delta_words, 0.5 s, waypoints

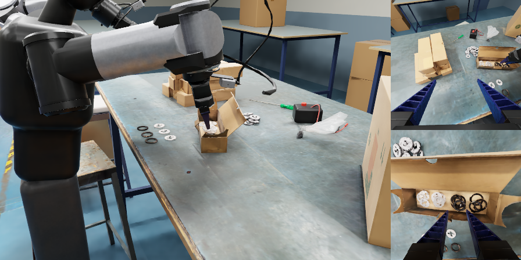R 36 375 985, 25 95 19, 11 17 -98, 46. L -167 180 1284, 80 59 11, 13 1 -99, 103. Camera 439, 0 38 93, 100 1 0

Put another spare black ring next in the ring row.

R right 1 down 40 away 1 tipaway 0 close 1
